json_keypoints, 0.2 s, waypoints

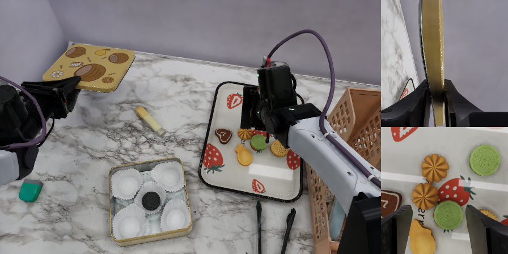R 522 -98 92, 69 9 -72, 13 -99 0, 61. L 471 358 190, 98 1 -20, 20 1 98, 12. Camera 49 -7 752, 53 10 -84, 19 -98 0
{"right": {"points": [439.4, -109.7, 177.8, 516.7, -58.1, 91.7, 527.5, -138.8, 91.5]}, "left": {"points": [353.3, 356.8, 213.4, 474.1, 358.6, 205.5, 467.8, 358.1, 174.0]}}

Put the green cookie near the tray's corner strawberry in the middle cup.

{"right": {"points": [464.0, -129.9, 170.8, 543.8, -76.1, 88.2, 555.3, -157.1, 87.1]}, "left": {"points": [353.3, 356.9, 213.5, 472.9, 358.6, 199.7, 469.0, 358.4, 180.1]}}
